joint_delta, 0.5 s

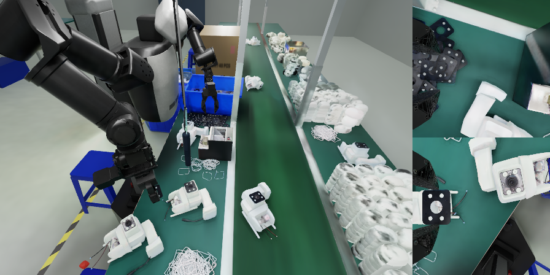R joints -28 -136 71 -145 106 -29 -20, 99 -410 197, -2 24 -97, -52 83 21, 53. L joints -9 103 -44 -145 41 40 -17, 226 292 122, 9 -26 -96, -97 -24 -3, 53. Camera 347 -840 819, -10 78 -62, 99 13 0

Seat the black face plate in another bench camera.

R500475557481582529534493 L527452522494435582478501
